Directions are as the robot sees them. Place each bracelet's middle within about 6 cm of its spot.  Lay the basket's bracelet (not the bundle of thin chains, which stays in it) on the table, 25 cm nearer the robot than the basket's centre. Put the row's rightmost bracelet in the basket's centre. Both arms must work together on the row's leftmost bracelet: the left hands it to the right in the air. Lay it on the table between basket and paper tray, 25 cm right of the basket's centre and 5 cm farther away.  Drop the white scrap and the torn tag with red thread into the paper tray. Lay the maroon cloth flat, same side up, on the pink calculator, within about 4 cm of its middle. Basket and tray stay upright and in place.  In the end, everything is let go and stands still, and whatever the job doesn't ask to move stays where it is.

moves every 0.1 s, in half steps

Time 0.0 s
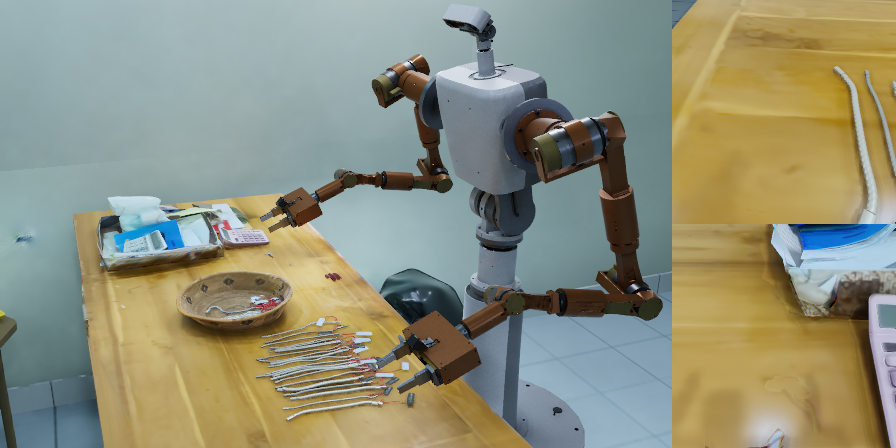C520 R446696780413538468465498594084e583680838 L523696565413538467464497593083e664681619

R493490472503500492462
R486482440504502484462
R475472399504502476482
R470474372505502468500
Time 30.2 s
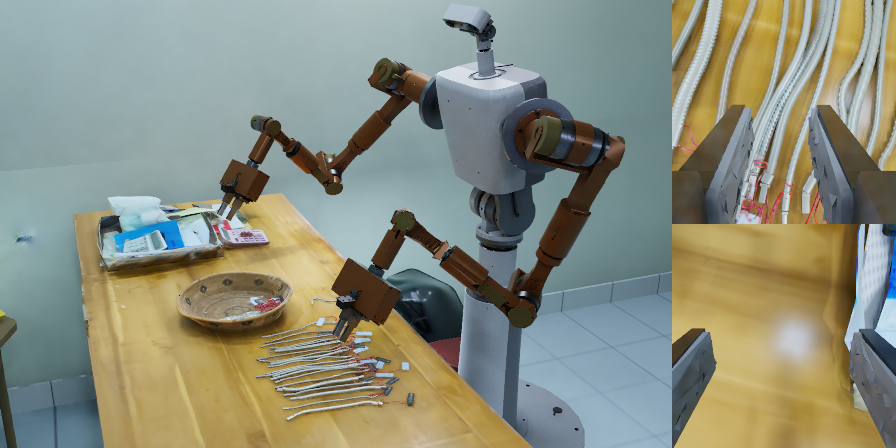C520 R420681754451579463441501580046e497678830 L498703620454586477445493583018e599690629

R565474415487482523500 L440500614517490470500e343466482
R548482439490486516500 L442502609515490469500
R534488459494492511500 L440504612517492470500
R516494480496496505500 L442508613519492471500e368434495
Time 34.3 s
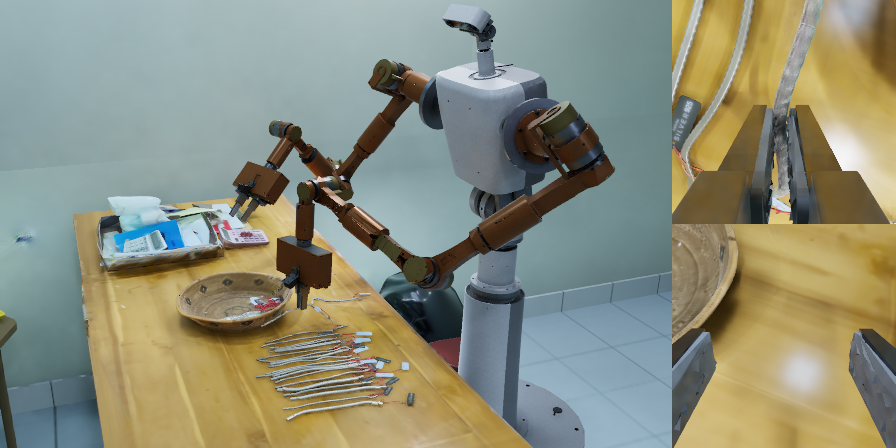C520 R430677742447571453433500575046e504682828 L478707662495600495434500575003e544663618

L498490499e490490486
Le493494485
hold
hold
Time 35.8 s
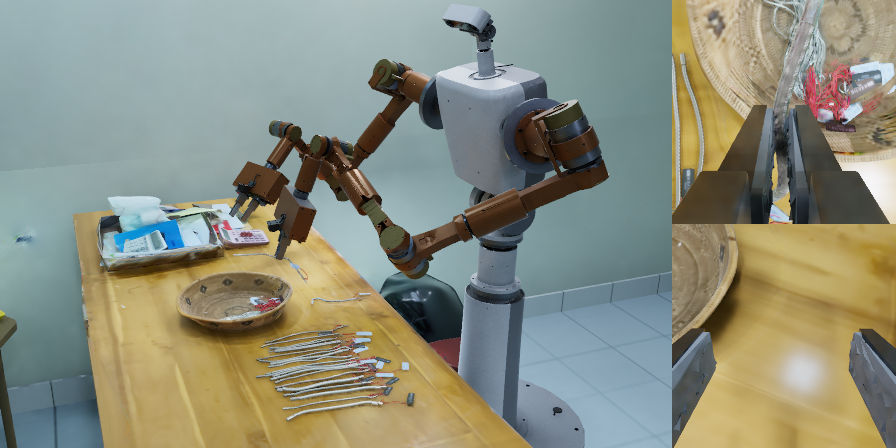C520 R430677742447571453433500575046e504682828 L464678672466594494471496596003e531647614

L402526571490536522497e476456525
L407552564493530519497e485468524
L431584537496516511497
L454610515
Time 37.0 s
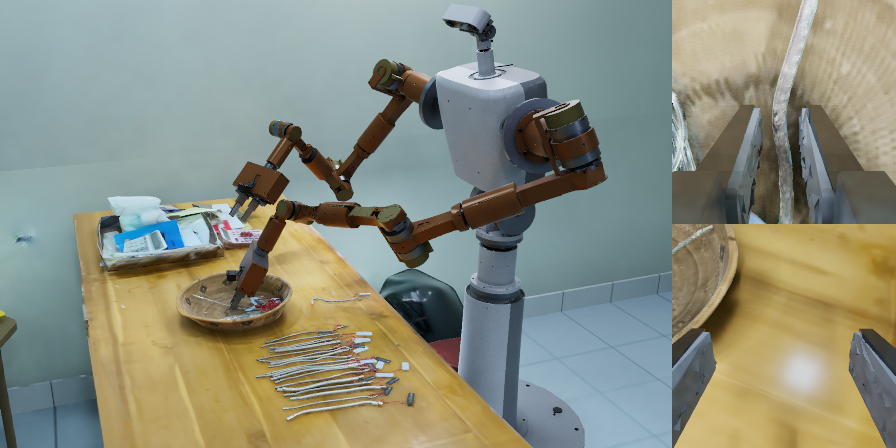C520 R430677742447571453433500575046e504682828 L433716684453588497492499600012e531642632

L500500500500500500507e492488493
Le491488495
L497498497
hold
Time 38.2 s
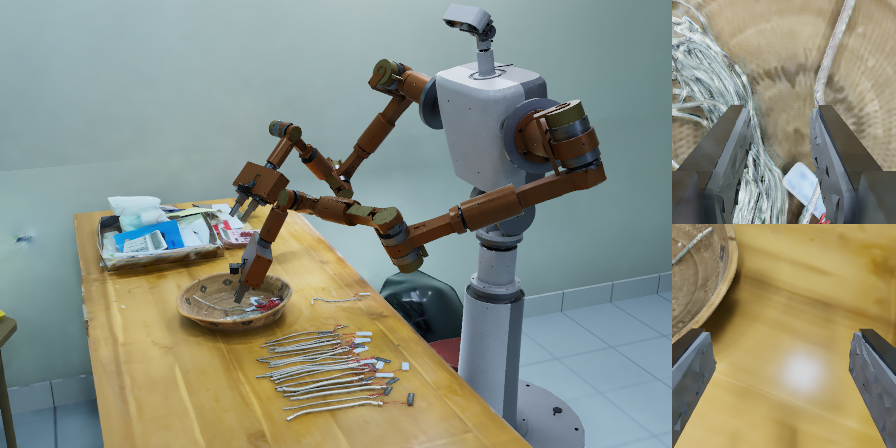C520 R430677742447571453433500575046e504682828 L436709679456590496487498599019e528640622

L533428403503482491500e484482392
L537434397505482491500e492486393
L539452385503480491500
L543466381504480489500
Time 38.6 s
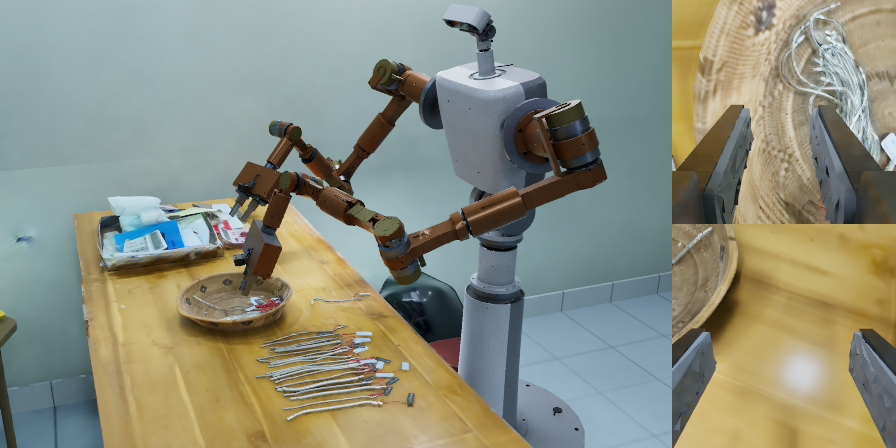C520 R430677742447571453433500575046e504682828 L445694655464593493472497596019e527638598

L546486378504482489500
L546500378505482491500
L548514379503480491500e546536419
L548522379503480491500e550538427
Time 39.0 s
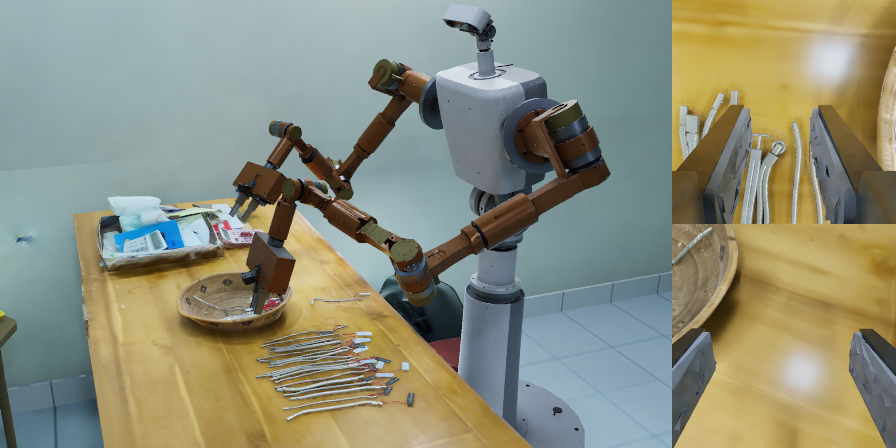C520 R430677742447571453433500575046e504682828 L454694630472595491459496591019e534643579

L549526382504482489500
L547524381504482489500
L547524381503480491500
L547524381505480491500
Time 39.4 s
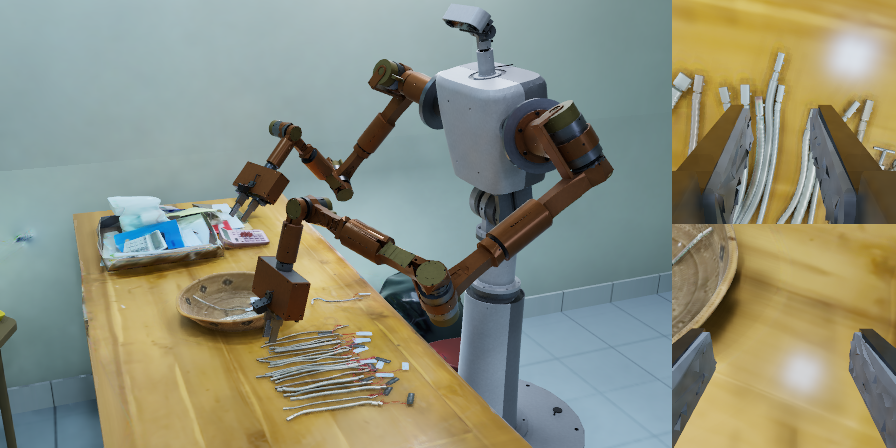C520 R430677742447571453433500575046e504682828 L464699605480598491446497584019e545647564

L549524382506482489500e559522443
L549524382504482489500e559522449
L548526385504480489500
L548526385503480491500
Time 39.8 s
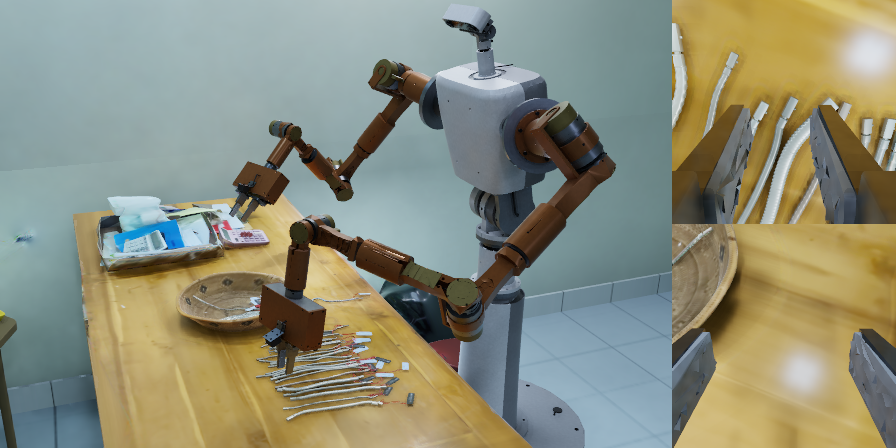C520 R430677742447571453433500575046e504682828 L473704581488599492435498576019e556650553

L538522405503486492500
L530516428502490494500
L515520465501494496500
L504524489
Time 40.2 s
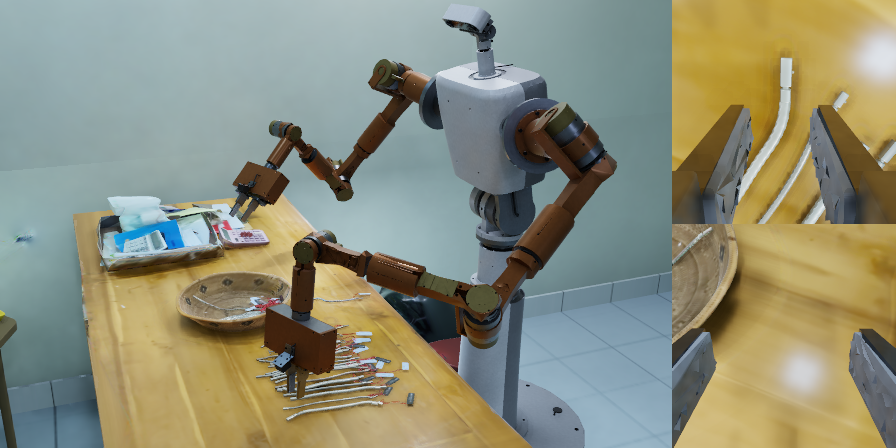C520 R430677742447571453433500575046e504682828 L478708568492599493430500571019e562650547

L502522501
L502516501e505514508
L499508502e504512508
L499504502
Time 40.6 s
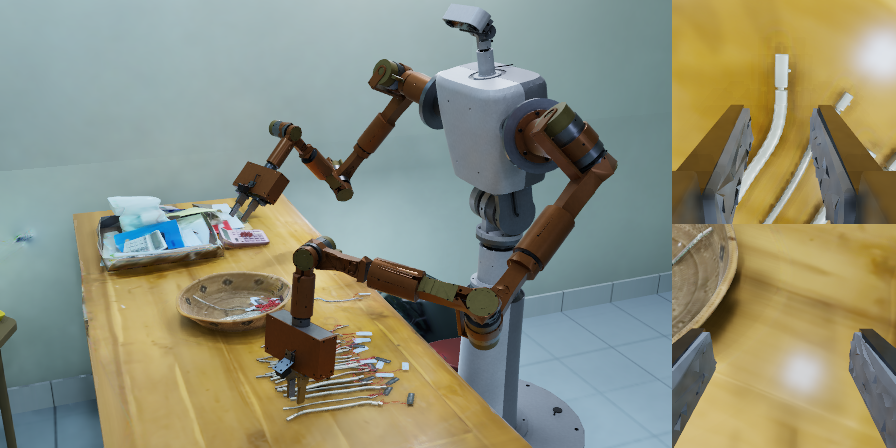C520 R430677742447571453433500575046e504682828 L478711569492599493430500572019e563652548

hold
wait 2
L493522491500504500500
L485544482500506500500
L491540488
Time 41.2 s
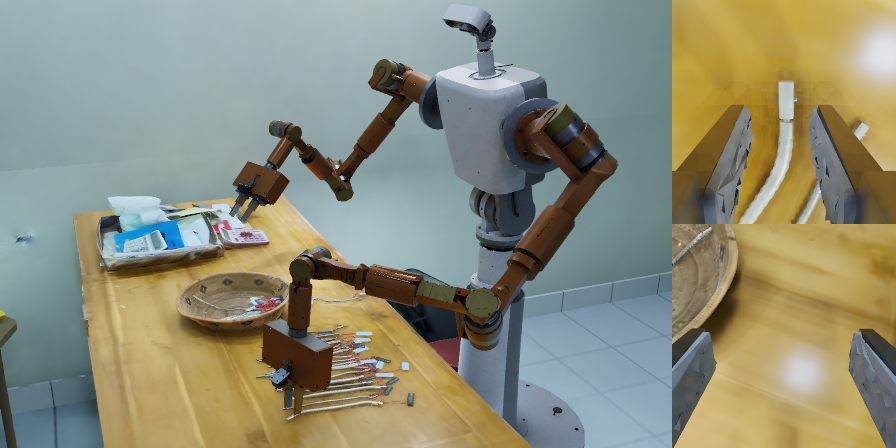C520 R430677742447571453433500575046e504682828 L477716566493599493432500573019e563653549

L498530499
L500522500
L500516500
L500508500500500500481
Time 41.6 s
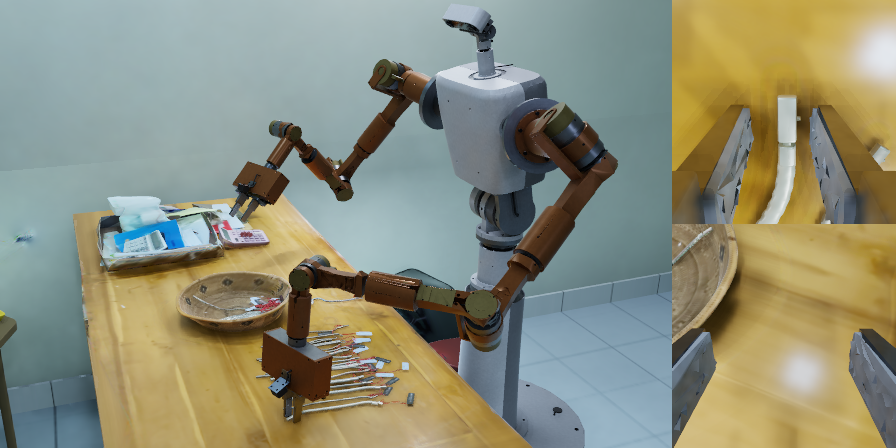C520 R430677742447571453433500575046e504682828 L476720566492599493432500573019e563654550

L500504500500500500481
L500502500500500500495
L502500501500500500495
L500500500500500500495
L500488500
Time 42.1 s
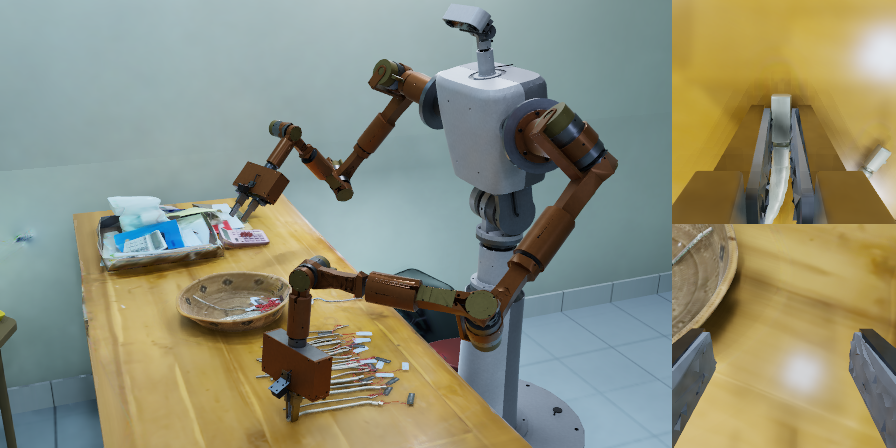C520 R430677742447571453433500575046e504682828 L476720566492599493432500573005e563654550

L502476501
L506458502
L508444501
L512444502
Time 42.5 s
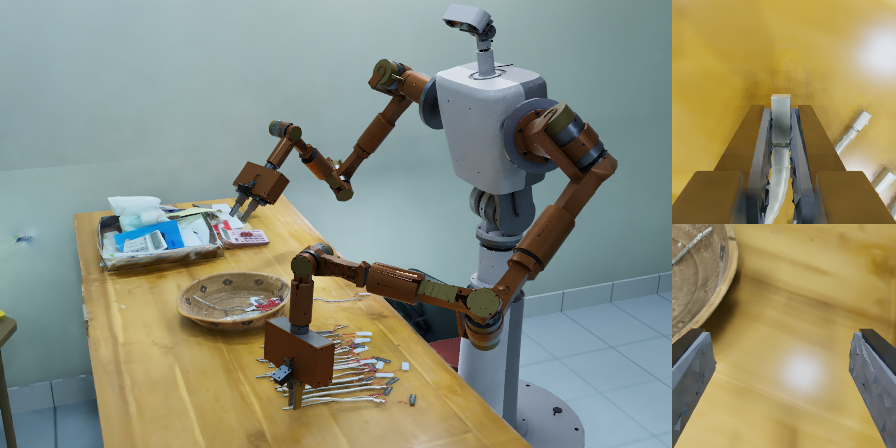C520 R430677742447571453433500575046e504682828 L478713566493600493432500573005e563652548

L515448501
L508472501
L502492501e502506505
Le502508507
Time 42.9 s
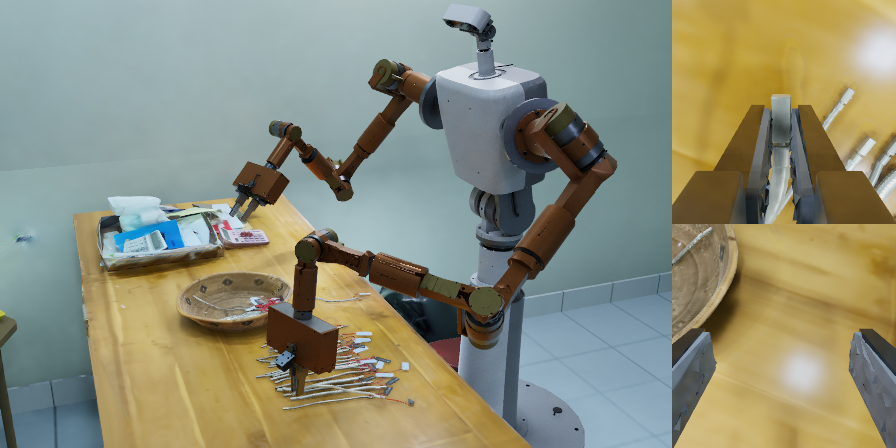C520 R430677742447571453433500575046e504682828 L479706567492599493432499573005e563651546

hold
hold
hold
L504480499498506506495
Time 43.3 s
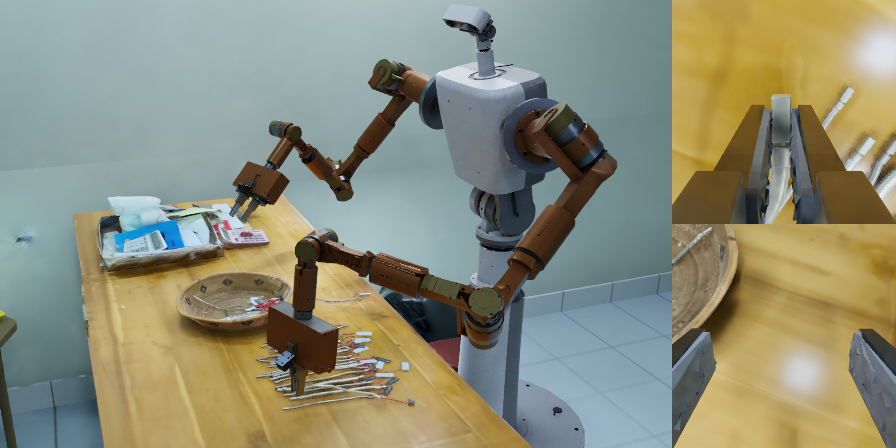C520 R430677742447571453433500575046e504682828 L479705567491599493433499574005e564651546

L508462501495510509495
L516438502491514514495
L520418503489520519495
L525396501487524525495
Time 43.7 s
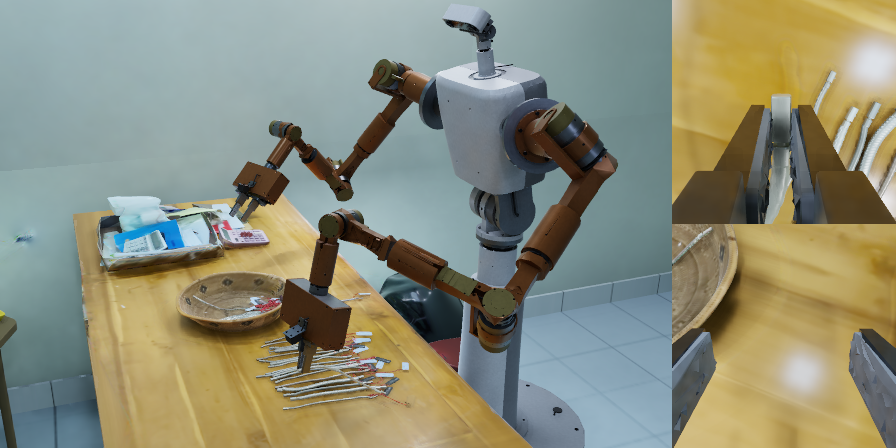C520 R430677742447571453433500575046e504682828 L483691568478597489443497582005e569649541

L529382502484528528495
L530374506483530530495e533484467
L529372508482530532495e527486473
L516380531482528532495
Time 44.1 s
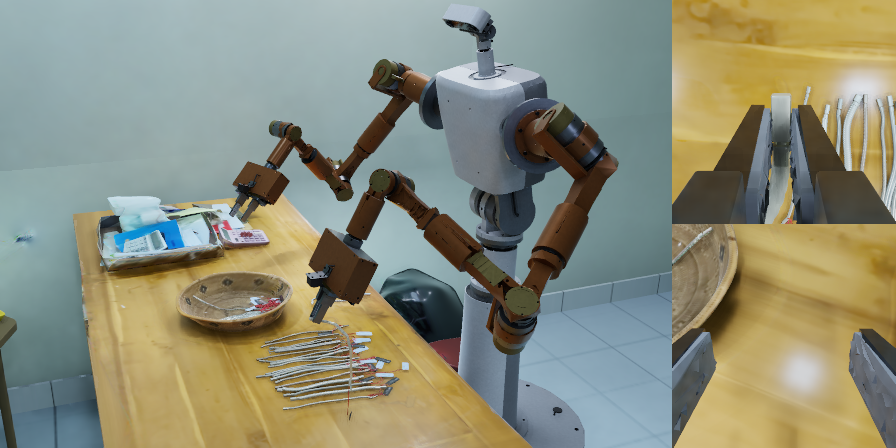C520 R430677742447571453433500575046e504682828 L488665570455588484463498593005e574645535

L506386553483528530495
L487410584491522526495
L471432604498516525495e428516557
L459458619499516525495e428532576
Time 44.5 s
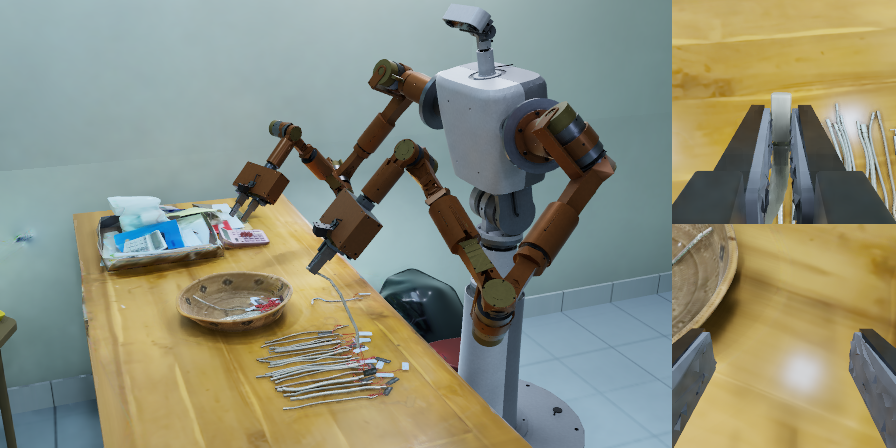C520 R430677742447571453433500575046e504682828 L486648585438577486476498597005e566643538

L454476628499516525495
R512492479495502507500 L452484627500514523495
R521484459491502512500 L451484625499514525495
R533478438486502516500 L451486625498516525495e457538589
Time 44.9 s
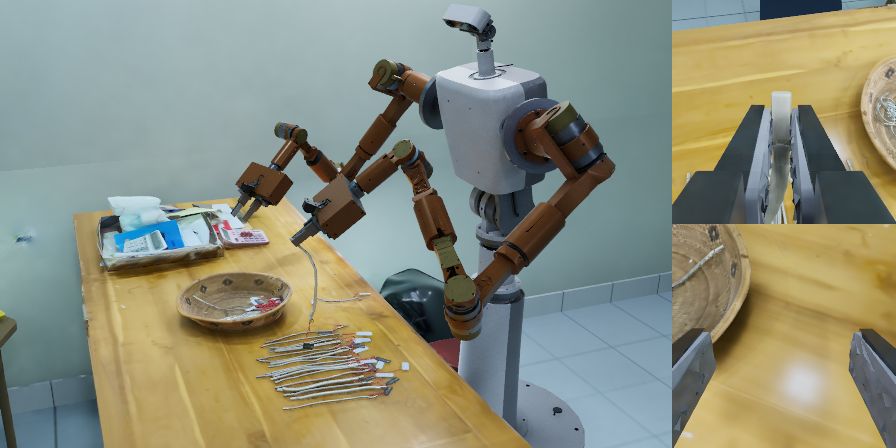C520 R432675736442565451435499576046e507685825 L475643615422562494489496599005e553649555

R537472426484504522500 L453486625498514523495e464542593
R544470420484504522500 L455486626500514523495
R543470422482504521500 L453486625500516523495
R543470422482502521500 L451486623499514525495e480524580
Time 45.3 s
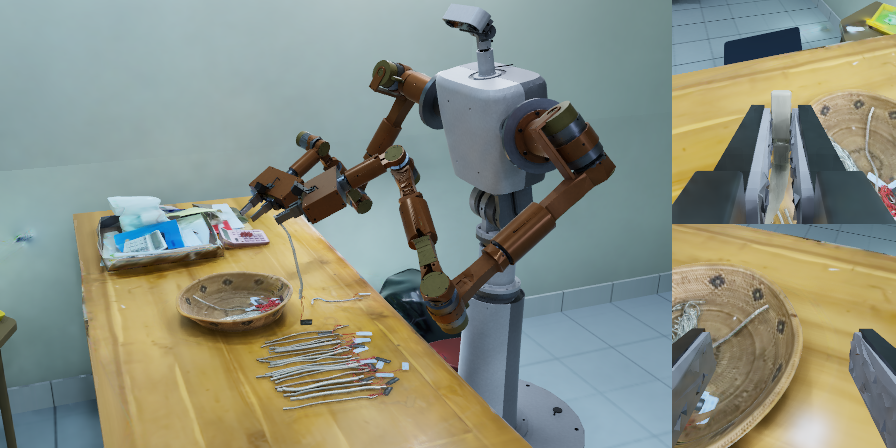C520 R440668720431548445437498578046e519690816 L465640641412547503500495600005e546654572

R544470420482502521500 L453486625499514525495e484528586
R544470420482504521500 L455488626498514523495
R543470422484504522500 L453486624498514523495
R543470422484502522500e585512441 L459486613499514521495
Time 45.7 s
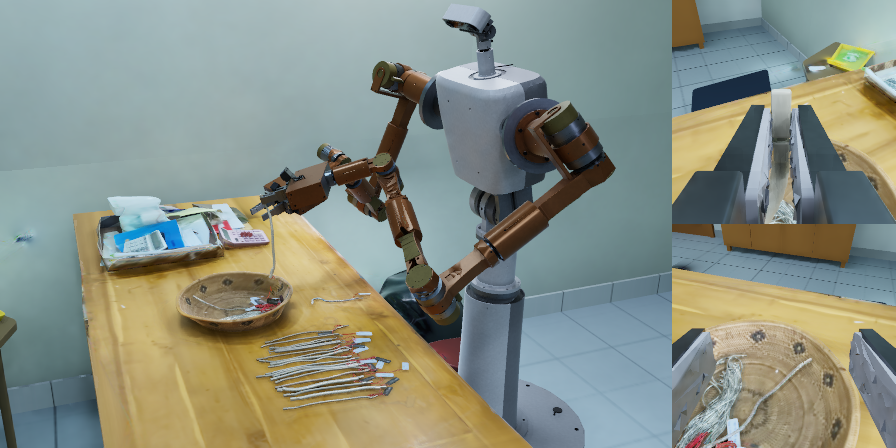C520 R449661703423528442439498579046e533693806 L455638666406532512511497599005e542657587

R543470422482502521500e589506441 L465488598500512519495e493510561
R543472422482504519500 L471490575499508515495e498512552
R543470422482504521500 L479494558500506511495
R536474436485502518500 L486494538500504506495
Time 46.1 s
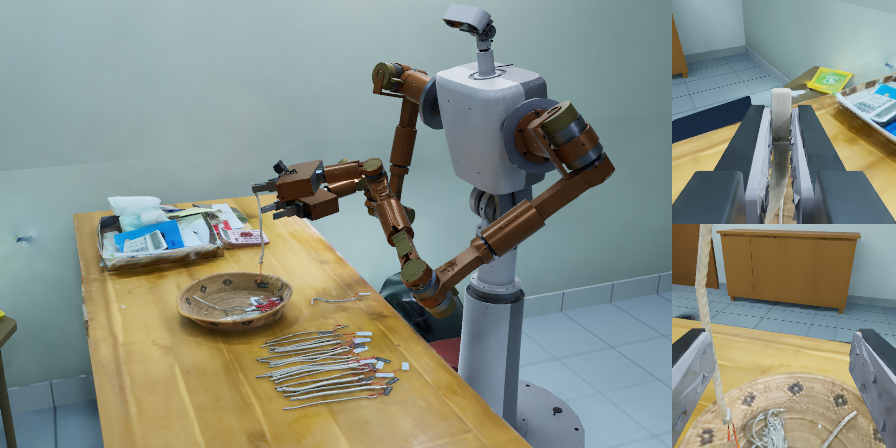C520 R458655687419508442441499581046e549694795 L449636681404523517517499599005e541658596

R528482451491502514500e525496471 L494496523499504504495
R513492475496502505500e500498489 L497496509
R503498492
hold
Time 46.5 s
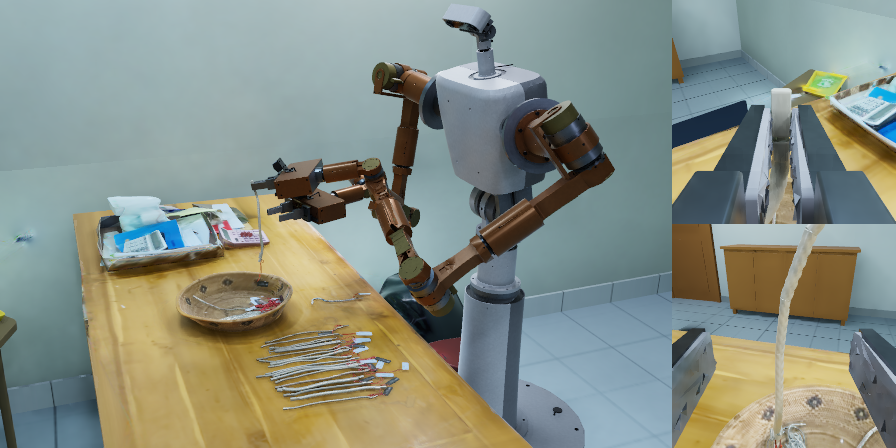C520 R461654683419504442442500581046e552693791 L449636683404522518519500598005e540658597

hold
hold
R484500490500500500485
R471502479500500500485
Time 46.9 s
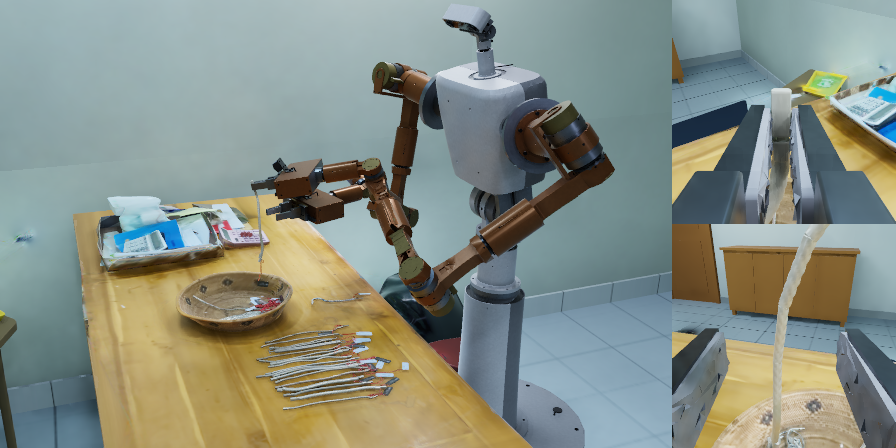C520 R459654681419504442442499581035e549693790 L449636683404522518519500598005e540658597

R461502473499500502494e439498487
R458500470e428498487
R460498475
R468498476
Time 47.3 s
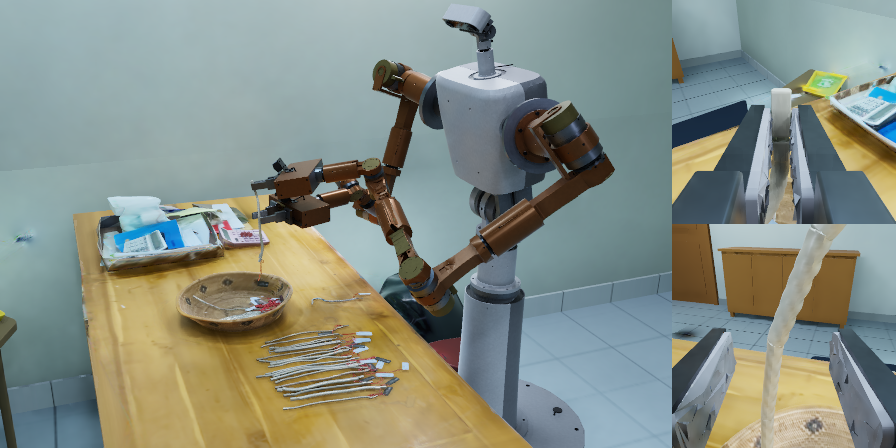C520 R450654676419503442442499581032e539693787 L449636683404522518519500598005e540658597

R481500487500500500469
R495498496500500500469e480498501
R500498500500500500488e485500505
hold
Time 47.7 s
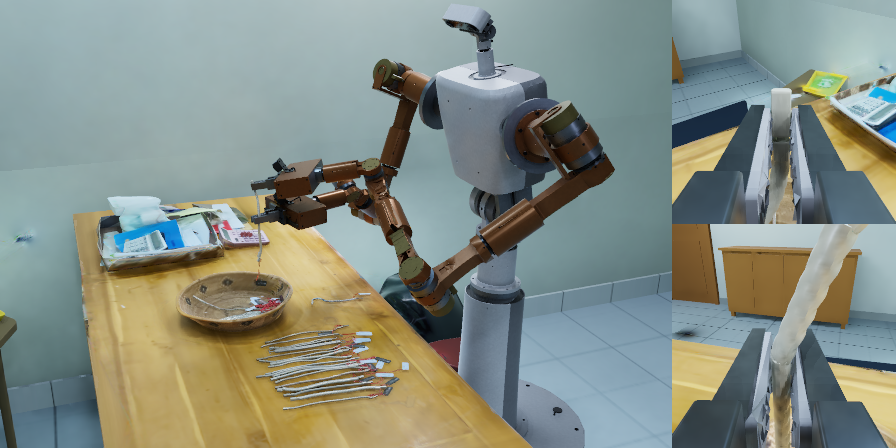C520 R449655675419503442442499581005e536692786 L449636683404521518519500598005e540658597

hold
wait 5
L500500500500500500520
L500500500500500500520
L500500500500500500510
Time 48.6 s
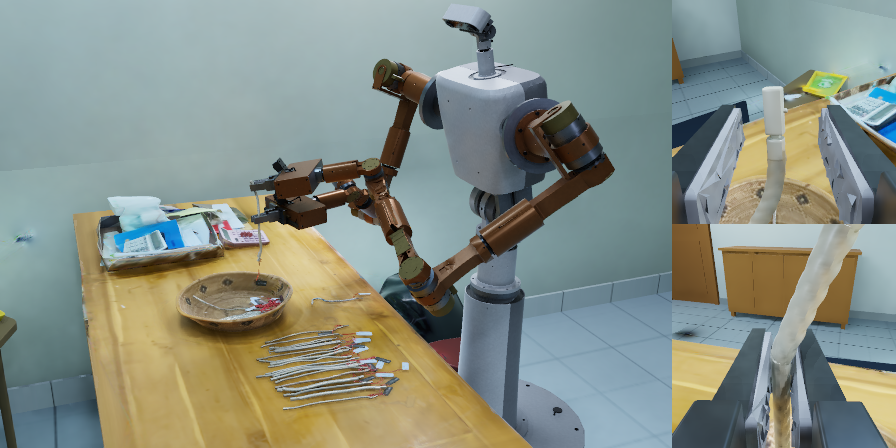C520 R449655675419503442442499581005e536692787 L449636683404521518519500598025e540658597

hold
hold
hold
R487502525495496492496 L526496488501498498500
R476504549489494483496 L553492477499498496500
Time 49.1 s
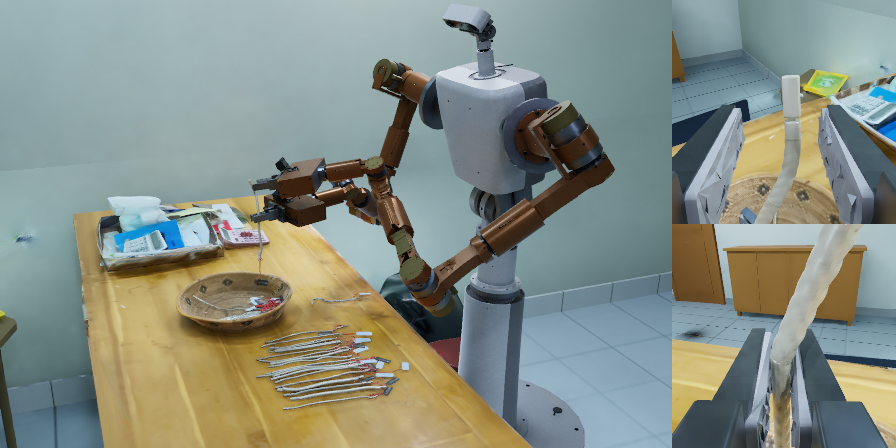C520 R448654678420505440440504580005e532692791 L452635682404522518518499598025e541658596

R461510586485494476496 L567502450499498491500
R454512609480490467496 L572516424500496489500
R455520626494496464496 L555536407500496489500
R462526629510502461496 L535550402498496489500e571542434
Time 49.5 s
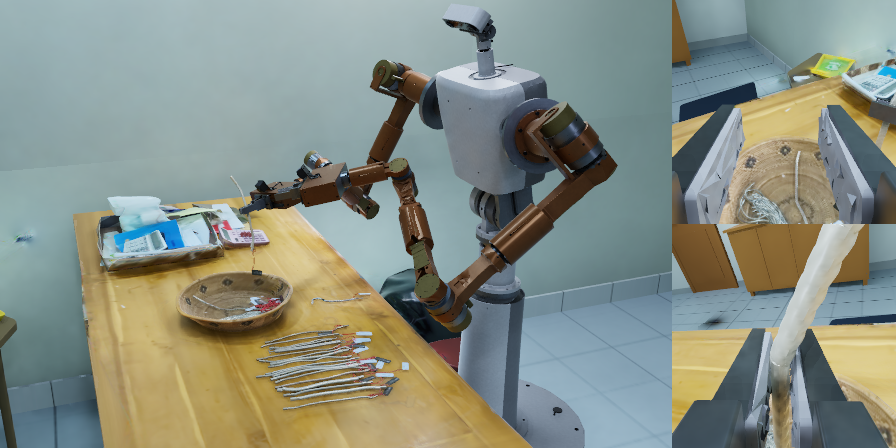C520 R439658701425520437442525577005e521691811 L465638666405529516516499599025e549663585

R474528627515504459496e457482565 L528556398498496489500e579544435
R477530628517504459496e465482555 L530558400500496487500
R480534627517504459496 L528556398498496489500
R479536629517506459496 L528554398498496489500
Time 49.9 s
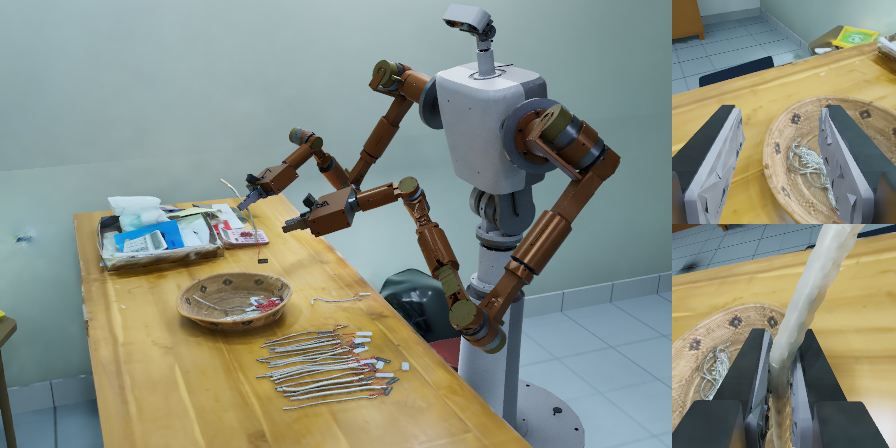C520 R434665727434550443453532582005e512687823 L470650645408537512513499599025e565669570

R471556604521504465496 L528556398498496489500e590520434
R463576578523500470496 L528556399500496489500e595518443
R458592540527498473496 L530558400500496487500
R458598510529496479496 L528556399498496489500
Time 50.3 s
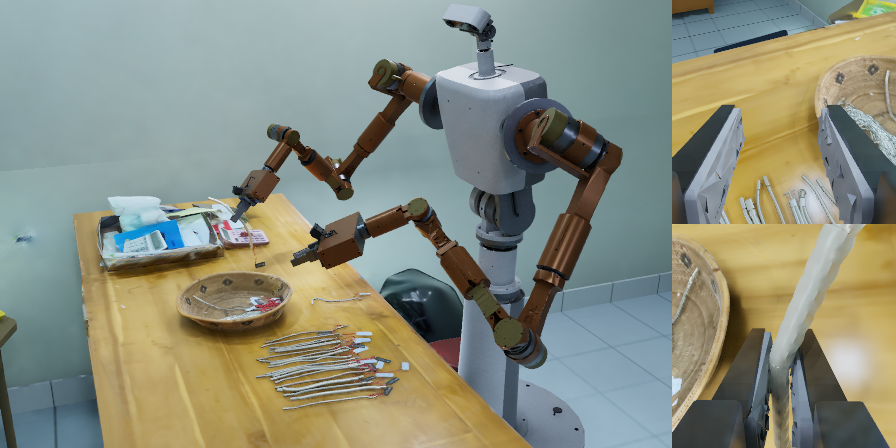C520 R426682741447572455460526588005e502681829 L476662624411544510510498599025e583670556

R455596494530496481496 L528554399498496489500
R455598488529494479496 L530556398498496489500e594488445
R452586485526496482496 L530554398498498489500e594488453
R450576484524498485496 L530556400500496489500
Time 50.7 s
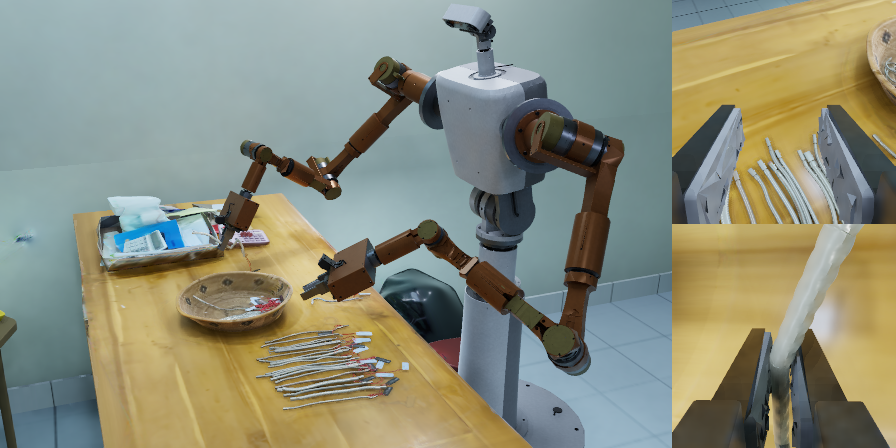C520 R416702740459586470460513591005e493678820 L482672604414551508509499600025e601667544

R451560482518498492496 L527554401498496489500
R452550485513500498496 L528554406498496489500
R452544485512502502496e485494459 L521538429498498493500
R450542484510502502496e485492454 L515526452499498496500
